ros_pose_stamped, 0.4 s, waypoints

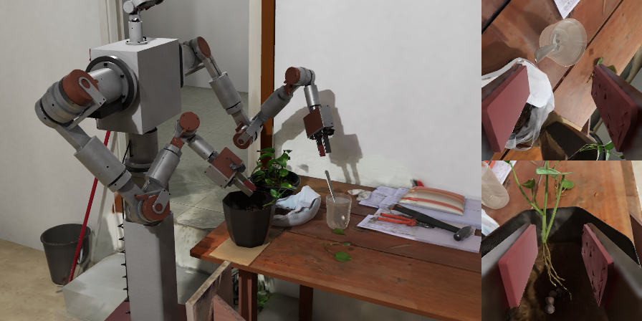R 383 26 204, 77 8 -63, 2 -99 -10, 30. L 563 358 253, 35 -41 -84, 54 -65 54, 42. Camera 944 -1614 940, -32 88 -34, 94 34 0
right_pose: {position: {x: 0.3827, y: 0.0264, z: 0.2038}, orientation: {x: -0.902, y: 0.012, z: -0.428, w: 0.051}}
right_gripper: {position: 0.0303}
left_pose: {position: {x: 0.5630, y: 0.3578, z: 0.2525}, orientation: {x: 0.902, y: 0.328, z: 0.101, w: 0.262}}
left_gripper: {position: 0.0417}

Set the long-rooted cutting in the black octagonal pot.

right_pose: {position: {x: 0.3834, y: 0.0114, z: 0.2210}, orientation: {x: -0.902, y: 0.011, z: -0.428, w: 0.050}}
right_gripper: {position: 0.0299}
left_pose: {position: {x: 0.5629, y: 0.3577, z: 0.2525}, orientation: {x: 0.902, y: 0.328, z: 0.101, w: 0.262}}
left_gripper: {position: 0.0423}
